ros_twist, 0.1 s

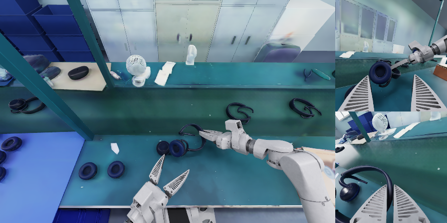R 366 -218 81, 66 44 -61, 29 -90 -33, 14. L 221 -21 148, 65 -75 -14, -72 -67 19, 110. Base. Camera 80 44 744, 57 -13 -81, -22 -98 0

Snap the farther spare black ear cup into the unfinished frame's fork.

right_twist: {linear: {x: 0.116, y: 0.080, z: 0.013}, angular: {x: -0.10, y: -0.01, z: -0.17}}
right_gripper: {position: 0.000}
left_twist: {linear: {x: 0.008, y: 0.029, z: 0.037}, angular: {x: 0.39, y: -0.20, z: -0.12}}
left_gripper: {position: 0.112}
cmd_vel: {linear: {x: 0.000, y: 0.000}, angular: {z: 0.00}}
